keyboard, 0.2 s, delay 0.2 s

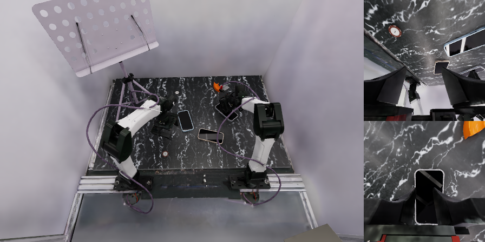R 245 927 648, -46 72 51, 77 4 64, 42. L -71 832 427, 5 100 -3, 32 2 95, 85. Camera 960, -2 86 51, 100 2 0

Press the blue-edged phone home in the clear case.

R> d17 f7 s22 x1
